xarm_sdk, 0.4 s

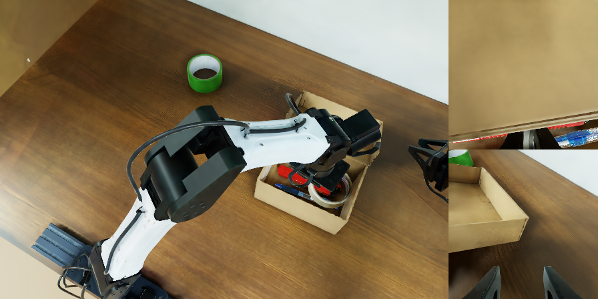R 535 -162 101, 38 85 -37, 88 -45 -14, 33. L 398 6 49, 24 -3 -97, -14 -99 0, 9. Camera 1 10 811, 41 23 -88, 49 -87 0
right.set_servo_cartesian([535.2, -162.2, 101.4, -159.3, -66.9, 43.5])
right.set_gripper_position(287)
left.set_servo_cartesian([398.0, 5.5, 49.1, -179.8, -14.2, -8.4])
left.set_gripper_position(78)

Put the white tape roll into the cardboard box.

right.set_servo_cartesian([535.2, -162.2, 101.4, -159.3, -67.0, 43.6])
right.set_gripper_position(292)
left.set_servo_cartesian([396.9, 6.5, 47.1, -179.7, -13.7, -8.8])
left.set_gripper_position(171)
